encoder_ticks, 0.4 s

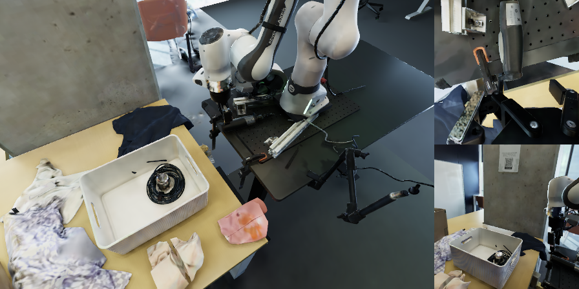R joints -10 -1 3 -158 0 149 5, 346 -41 216, -15 1 -99, 21 98 -2, 74. Camera 669 495 868, -28 -53 -80, -88 47 0
1939,2034,2081,246,2043,3742,2105,74

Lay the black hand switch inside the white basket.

1926,1963,2064,163,2050,3771,2070,74
